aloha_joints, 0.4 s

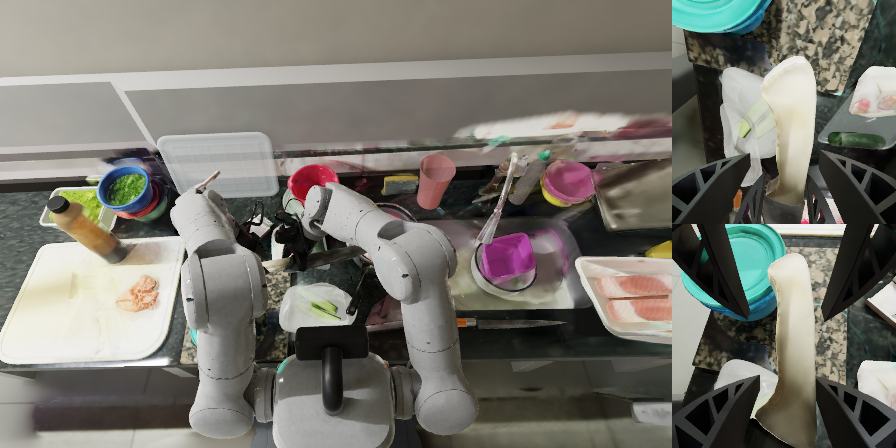R joints -126 102 115 -88 123 0 57, 350 124 215, -21 51 -83, 97 19 -12, 39. L joints 110 101 -68 -109 58 24 71, 342 183 239, -5 -39 -92, 97 19 -13, 61. Camera -86 -5 1136, 52 -1 -85, -2 -100 0
[1.912, 1.767, -1.189, -1.908, 1.008, 0.421, 1.238, 0.68, -2.194, 1.775, 2.012, -1.544, 2.145, -0.008, 0.988, 0.43]

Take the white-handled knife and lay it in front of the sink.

[1.882, 1.734, -1.196, -1.887, 1.033, 0.394, 1.261, 0.69, -2.194, 1.775, 2.012, -1.544, 2.145, -0.008, 0.988, 0.00]
